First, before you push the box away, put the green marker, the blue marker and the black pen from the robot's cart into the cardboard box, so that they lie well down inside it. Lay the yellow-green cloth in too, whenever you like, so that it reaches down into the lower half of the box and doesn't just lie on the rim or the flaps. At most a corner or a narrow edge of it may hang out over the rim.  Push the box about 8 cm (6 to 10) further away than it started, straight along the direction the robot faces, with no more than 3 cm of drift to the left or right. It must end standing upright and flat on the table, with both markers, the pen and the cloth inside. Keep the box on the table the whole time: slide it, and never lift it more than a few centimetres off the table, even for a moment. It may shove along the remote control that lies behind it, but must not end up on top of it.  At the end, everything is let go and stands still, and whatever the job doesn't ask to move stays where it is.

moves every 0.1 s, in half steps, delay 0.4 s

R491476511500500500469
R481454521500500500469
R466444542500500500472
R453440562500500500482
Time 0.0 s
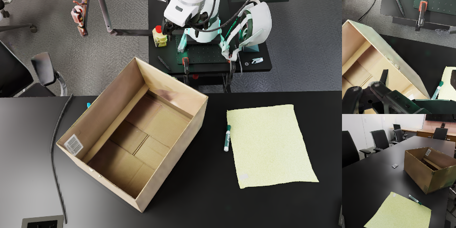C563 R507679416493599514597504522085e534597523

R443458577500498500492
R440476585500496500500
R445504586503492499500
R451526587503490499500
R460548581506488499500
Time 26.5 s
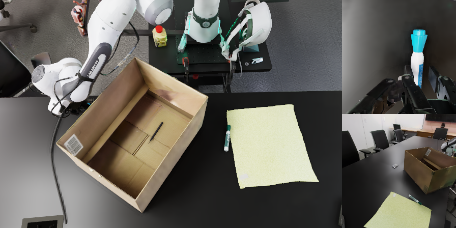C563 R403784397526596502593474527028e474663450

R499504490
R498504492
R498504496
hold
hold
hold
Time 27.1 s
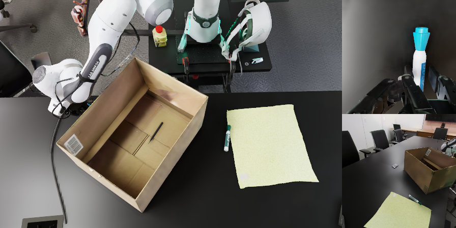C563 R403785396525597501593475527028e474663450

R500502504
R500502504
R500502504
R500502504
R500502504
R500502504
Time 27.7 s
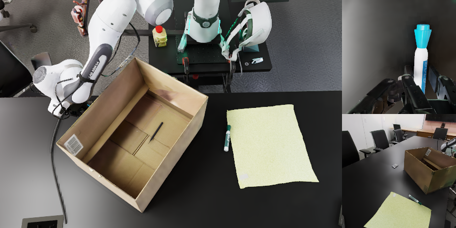C563 R402785395525597501593476526028e474663450

R500502504502498501471
R501502503502500501471
R502502504500500500474
R504498500500500500484
R504498500500500500484
R504498500500500500484
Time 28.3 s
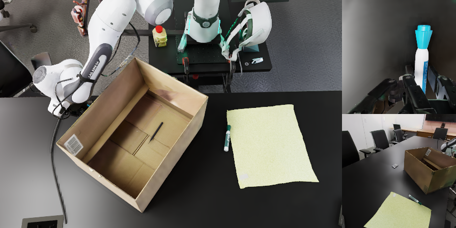C563 R402785396524597501594476526016e474663450

R504498500
R504498500
R504498500
R504498500
R497470501
R491442499
R483414496502500501490
R481392497503500502490
R482380498506500502490
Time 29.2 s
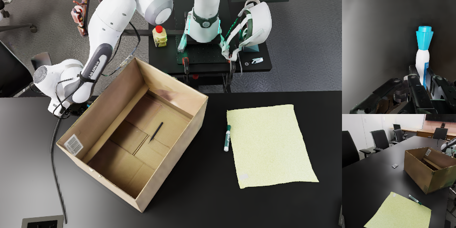C563 R402785396524597501594476526016e474662450

R486378500509500501490
R488382500512502503490
R489386498513502506490
R492388495515502507490
R493388493515500507490
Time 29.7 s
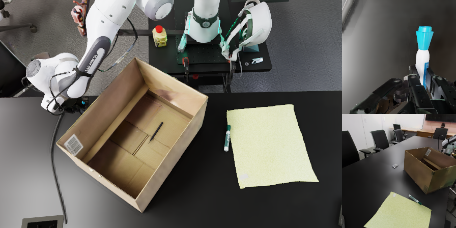C563 R398769394521598501594480526016e475656451

R494386491516502508490
R493386488515502510490
R494386487517502511490
R495386485517502511490
R499386483516500513490
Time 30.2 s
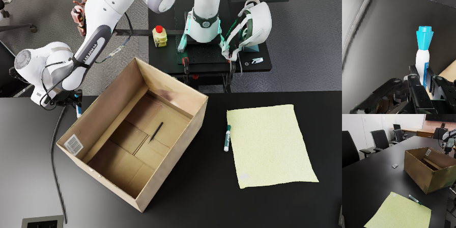C563 R396753392516599506595483524016e478649450

R502388482516498513490
R509388479516494513490
R511388479516492513490
R516390475513490513490
R522392474513488513490
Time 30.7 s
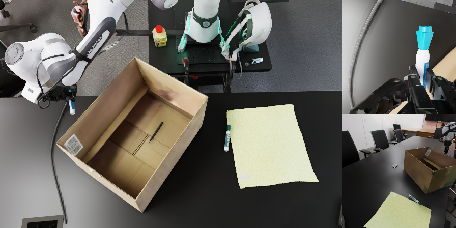C563 R395736388508599512596489524016e482644449

R531398470513486513490
R538400470514484511490
R549410468512482510490
R556416465511480509490
R566432464510476507490
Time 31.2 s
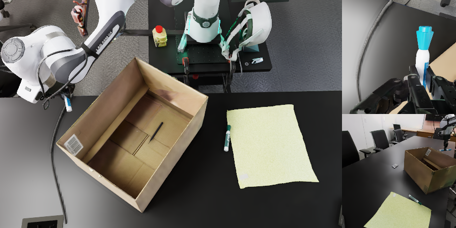C563 R398719382498598518595496531016e488639447

R576444468510474507490
R582464472509474504490
R584476473506472502490
R581492474502470501490
R580504476500470500490
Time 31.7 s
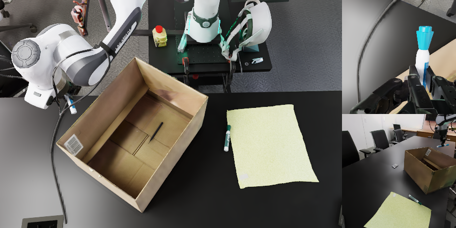C563 R408708373489597521590500544016e496634445

R578516479498470499490
R577522481497470498490
R575528484495472497490
R572530485495472497490
R566534486493474496490
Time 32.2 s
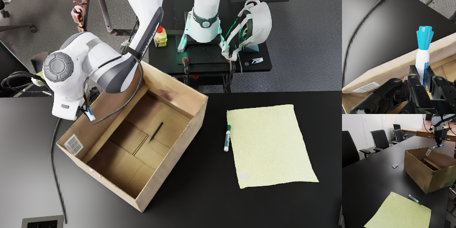C563 R424710365484597521581500559016e505627444

R564536486492474495490
R559540486490476493490
R555544485488478492490
R552546486487482491490
R550550485487484491490
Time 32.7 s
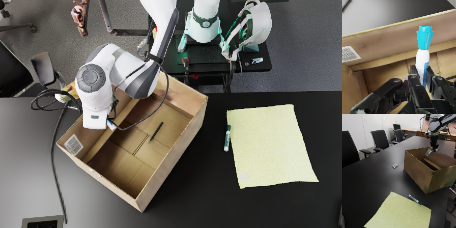C563 R438721360484598515570500572016e510623445

R547552485486488489490
R544554483484490487490
R538556482485494486490
R532560480485496486490
R524566477487498487490
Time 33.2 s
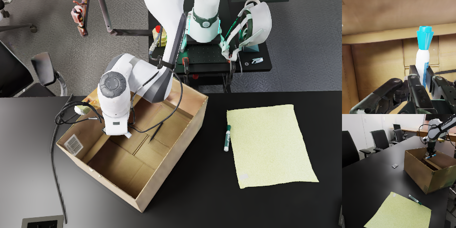C563 R450735357487599507560503580016e512621446

R519574474487500487490
R513580473487500487490
R508584472489500488490
R502586471489500488490
R499586468490500489490
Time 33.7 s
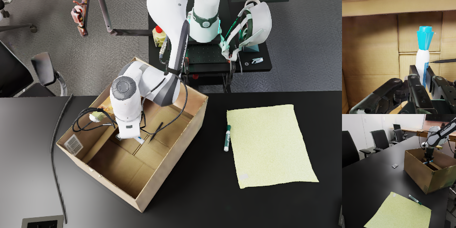C563 R459748355494600499558504582016e511623445

R493582470491500492490
R489572469493500493490
R486560467492500495490
R481536466493500496490
R478528467493502496490
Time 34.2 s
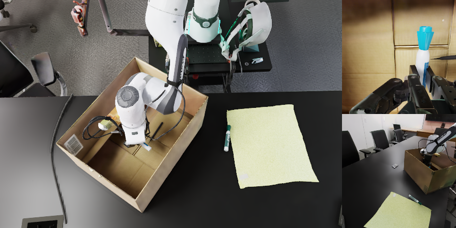C563 R464765354500600495557504582016e508630441

R478522467495502497490
R479522470495502497490
R479522470
R478522471
R478522471
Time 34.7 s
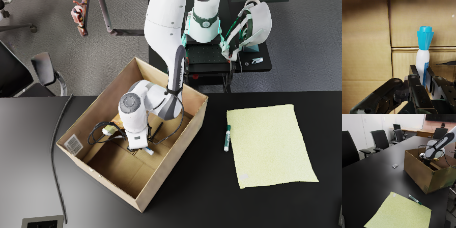C563 R465774353501600493557505582016e506635438

R478520471
R478520471
R478514471
R478508471
R479502474
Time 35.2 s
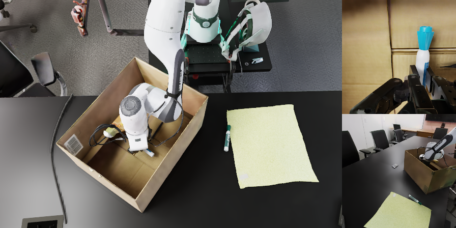C563 R465778353501600493557505582016e505638436

R479500474
R479500474
R481500478
R485500483
R493498488
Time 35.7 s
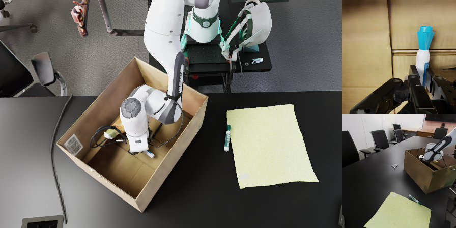C563 R465780352501600493558505582016e504640436

R500496496
R504496500
R505496503
R504496505
R501498506
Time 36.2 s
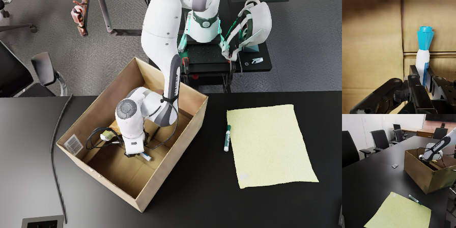C563 R462780349502600491558507581016e503642435

R501498506
R501498503
R501498503
R501498503
R501498503
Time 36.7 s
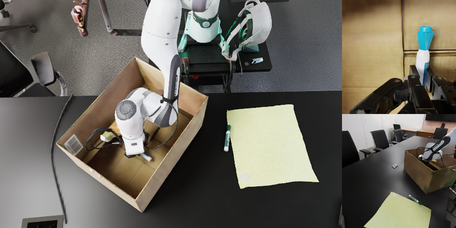C563 R463780349502600491558506581016e503643435

R501496503500500500540
R501496503500500500540
R501494503500500500539
R501492503500500500530
R503466507500500500521
R505440508500500500511
R511416512
R517400518
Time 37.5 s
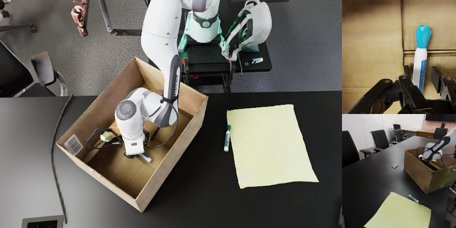C563 R463780349502600491558506581043e503642435

R525394523503504499500
R531396525504506500500
R538400527504510500500
R539404528506512502500
R539408528506516502500
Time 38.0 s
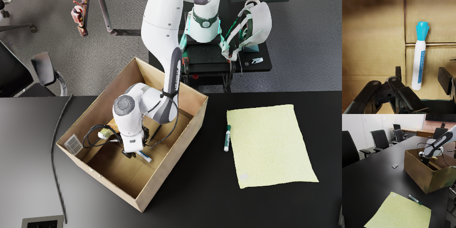C563 R463768348503600491558506582055e505635438

R538408529506516502500
R539410528508518503500
R541412529508520503500
R545414527508522505500
R548416526508524505500
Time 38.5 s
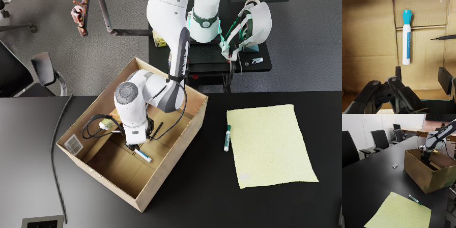C563 R470750349504600492562503578055e510624445

R550420525508524505500
R550422525508526505500
R553428525509526508500
R556430524509528508500
R561436523509528508500
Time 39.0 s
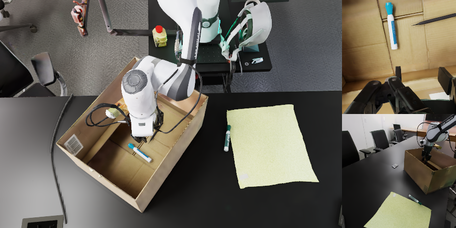C563 R480734351505600496571499571055e517615451

R564440522509530508500
R565448521509530508500
R568454520509532508500
R571462519509532508500
R572468518508532510500
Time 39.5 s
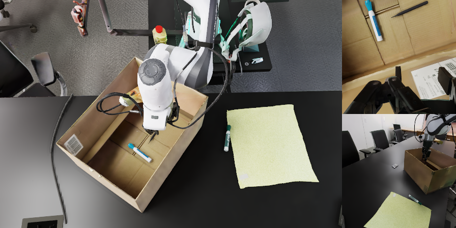C563 R493721353505600500581496559055e523610456

R575478517508532510500
R577486517508534510500
R578496515506534509500
R580504513506534509500
R578514512505534510500
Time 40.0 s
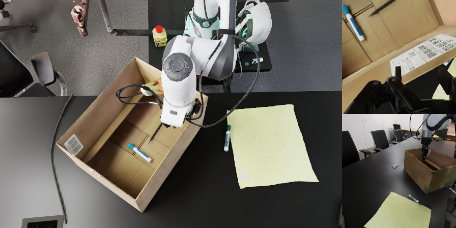C563 R509714354504600505590494544055e528607460

R578522512505534510500
R573530512505532510500
R570538509505532510500
R566548505503532509500
R564558501503532509500
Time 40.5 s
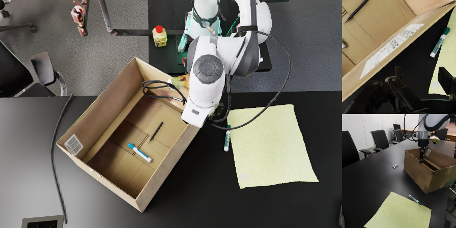C563 R527715356504599509597494525055e533606460

R560570496501530510500
R558576492499530509500
R553584491499528509500
R550586492498528506500
R546590492498526506500
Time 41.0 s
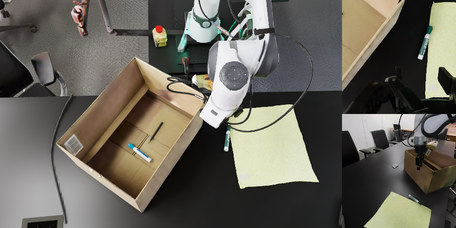C563 R542722359504599514600495507055e537607458

R545592493497526505500
R539594494497524505500
R535596497497522505500
R530600498497518505500
R526602500496518502500
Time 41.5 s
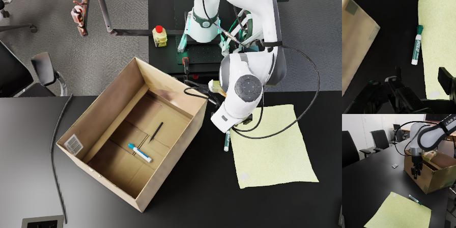C563 R552736361503599516600498493055e540611453

R518574495496514502500
R510570495496510502500
R506562494495510504500
R508560495493508503500
R508548495494508501500
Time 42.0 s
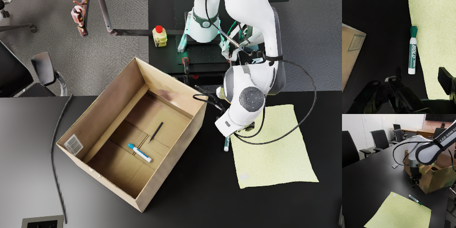C563 R557753363503598517599500484055e542616447

R505544496494506501500
R504540493494506501500
R504538493494506501500
R503536495494506501500
R503534495494504501500
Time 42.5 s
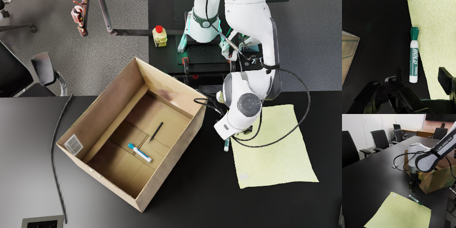C563 R558761365503598518598500482055e543619443

R503532495494504501500
R504532493494504501500
R504532493494504501500
R503526492494504501500
R504520491496504502500
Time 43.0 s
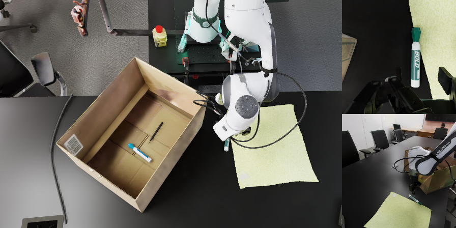C563 R557766365503598517598500481055e544621442

R504514491494504501500
R505512489494504501500
R505512489494504501500
R504512491494504501500
R503510492
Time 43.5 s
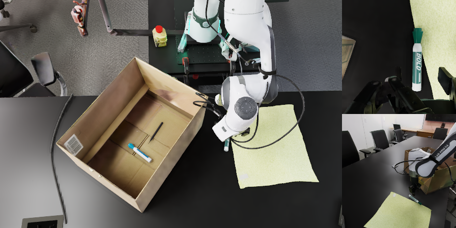C563 R557768366503598517598501481055e544623441

R502508497
R501504498
hold
hold
hold
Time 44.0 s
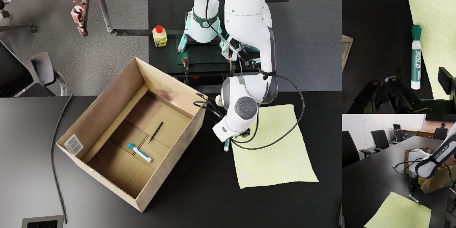C563 R558769365503599515598500480055e544623440

hold
R501520503502498501487
R505540508502498501487
R506556509500498500489
R507562507
R506556506
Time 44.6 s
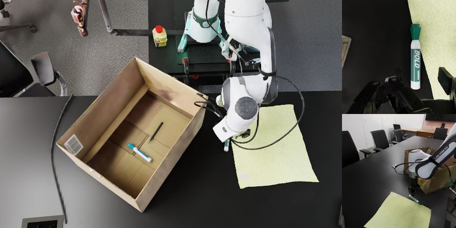C563 R558770364503599515598500479053e544624439

R503538502
R501528498
R502522497
R503520495
R503522495
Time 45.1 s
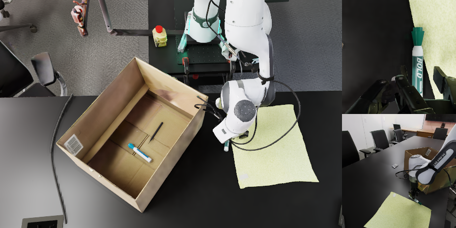C563 R559779367502599515598501480042e545628437

R503522495
R503524495
R503522495
R503516492
R504510491
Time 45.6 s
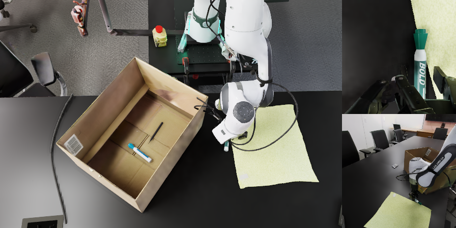C563 R559783368502599515598501480042e545630435

R502506489
R502504489
R502504489
R503504492
R503504495
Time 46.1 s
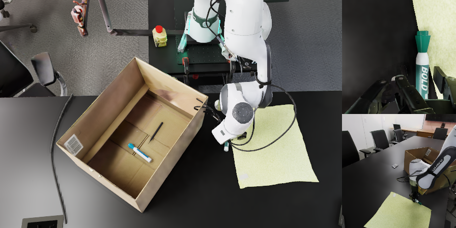C563 R559785368502599515598501480042e545632434

hold
hold
hold
hold
hold
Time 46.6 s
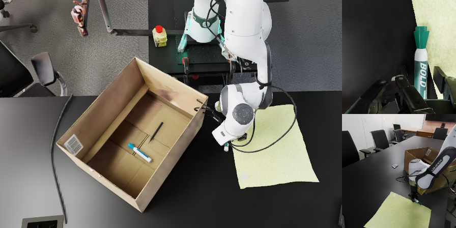C563 R559785367502599514598501480042e545632434

hold
R500498504
R500498504
R500498504
hold
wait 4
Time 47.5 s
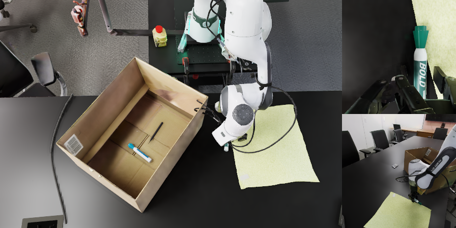C563 R560786367503599515598500480042e546632433

R498498496
R496498488
R495496482
R495496482
R494498484
R491500487
R492502490
R492502490
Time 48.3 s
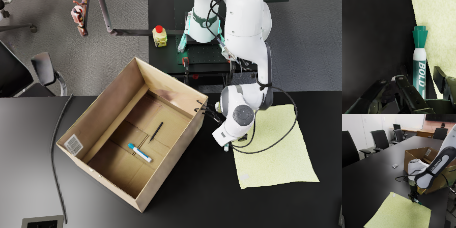C563 R560785366503599515598500480042e546633433

R492500490
R494500491
R494500494
R497500498
hold
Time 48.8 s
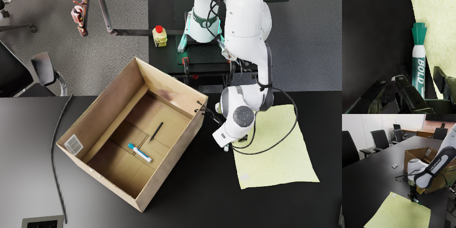C563 R560785365503599515598500480042e545633433

hold
hold
hold
R500500500501500503460
R500500500501500503460
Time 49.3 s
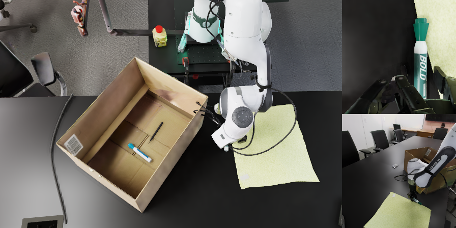C563 R559785364503599515598500480042e545633433

R500500500499500502460
R500500500499500502471
R500500500499500502480
R500500500499500502484
R500500500499500502484
R500500500500500500484
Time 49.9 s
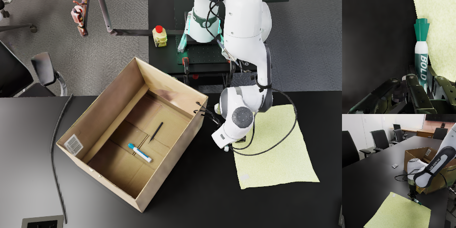C563 R559785364503599515598500480016e545633433

hold
hold
hold
hold
R499472494
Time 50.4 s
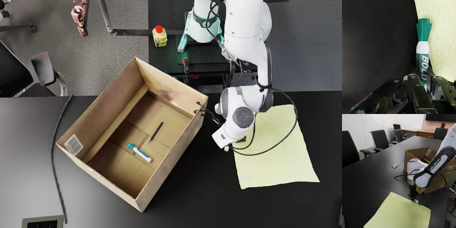C563 R559785364502599515598501481016e546633433

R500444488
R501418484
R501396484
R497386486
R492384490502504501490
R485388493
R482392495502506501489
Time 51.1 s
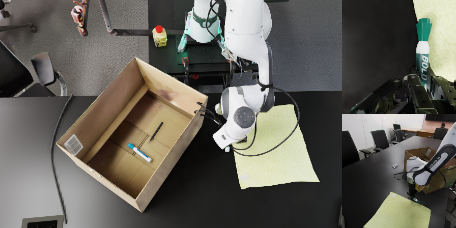C563 R559779361502599515598500481016e545630435

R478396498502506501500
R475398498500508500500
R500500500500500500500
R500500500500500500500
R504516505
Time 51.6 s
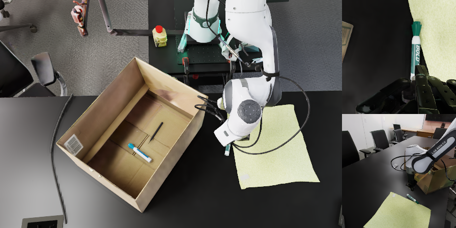C563 R557760357502599514598501479000e544623441

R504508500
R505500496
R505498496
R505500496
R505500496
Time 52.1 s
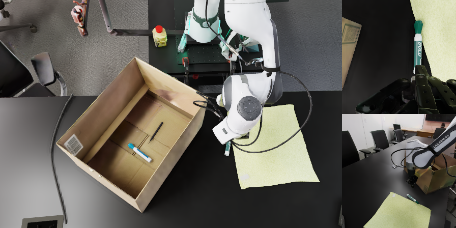C563 R555757357502599515597502478000e543620443

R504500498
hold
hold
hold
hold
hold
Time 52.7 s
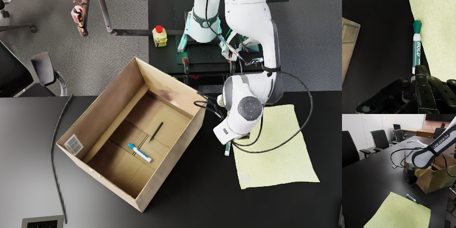C563 R556757357502599514598501478000e543621442

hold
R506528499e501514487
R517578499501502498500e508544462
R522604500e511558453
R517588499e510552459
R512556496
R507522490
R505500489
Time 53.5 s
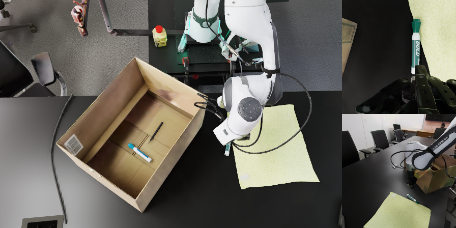C563 R557763357502599514597501477000e544623441

R504492491
R503494495
R503496499
hold
R502500504
